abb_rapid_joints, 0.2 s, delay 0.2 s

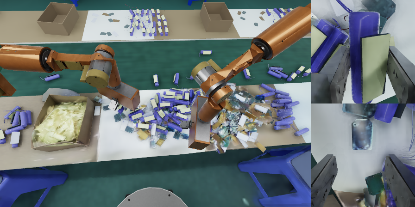R joints 35 73 -25 -113 84 62 40, 455 -181 63, 0 0 -100, 96 -28 0, 35. L joints -18 75 -5 -97 -79 89 116, 589 85 70, 0 0 -100, 55 84 0, 24. Base. Head -6 62. Camera 296 -5 623, 47 -8 -88, -9 -100 4
T_ROB_R: MoveAbsJ [35.1,73.0,-24.9,-113.4,83.8,62.0,40.4], vmax, fine, tool0;
T_ROB_R: g_MoveTo 35.2;
T_ROB_L: MoveAbsJ [-17.9,74.6,-5.3,-96.8,-78.7,88.7,115.6], vmax, fine, tool0;
T_ROB_L: g_MoveTo 23.7;
Set_base [0.0,0.0,0.0];
Set_head [-6.0,61.9];

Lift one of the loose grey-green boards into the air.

T_ROB_R: g_MoveTo 33.5;
T_ROB_L: MoveAbsJ [-18.3,80.8,-6.4,-74.8,-78.9,86.7,119.9], vmax, fine, tool0;
T_ROB_L: g_MoveTo 12.7;
Set_head [-5.9,61.8];
